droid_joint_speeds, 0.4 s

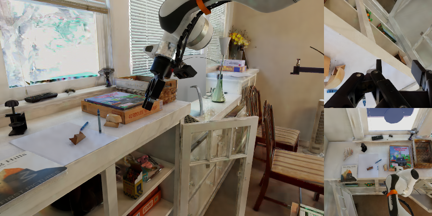R joints 7 -3 -14 -115 29 115 -67, 573 26 105, 14 45 -88, -74 64 20, 50. Camera 146 558 303, 54 -79 -29, -82 -57 0

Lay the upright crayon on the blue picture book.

[-0.04, 0.33, -0.03, 0.32, 0.39, -0.07, -0.57, 0.50]
